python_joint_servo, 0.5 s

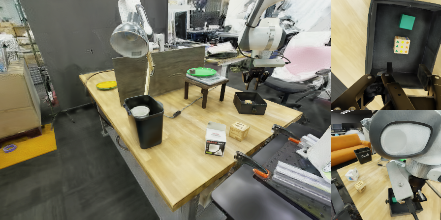R joints -13 28 -22 -127 23 153 -15, 437 -337 123, 2 -2 -100, 65 76 0, 43. Camera 28 568 479, 70 -51 -50, -59 -80 -2
arm.servo_j([-0.233, 0.494, -0.389, -2.214, 0.404, 2.670, -0.253])
arm.gripper.move(0.043)

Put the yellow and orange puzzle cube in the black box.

arm.servo_j([-0.154, 0.336, -0.482, -2.264, 0.276, 2.549, -0.142])
arm.gripper.move(0.064)
